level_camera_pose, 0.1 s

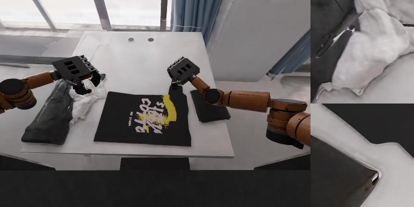R 132 682 599, 5 100 8, -7 8 -99, 46, tips -96 -75 148, -100 -121 152, -78 -140 149, -37 -90 42, -18 -109 36. L -359 595 483, -7 99 -8, 18 9 98, 46, tips -95 75 148, -99 121 153, -77 140 149, -37 91 42, -18 109 36. Base. Head 0 58. Camera 794, 0 85 53, 100 0 0
R533671400505600508493508401046t500500500i500500500m500500500r500500500l500500500 L410649371493599492518509598046t500500500i500500500m500500500r500500500l500500500 B500500500 E500500

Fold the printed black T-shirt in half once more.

R533670400505600508493508401045m500499500l500500499 L410649371493599492518509598045 B508496500
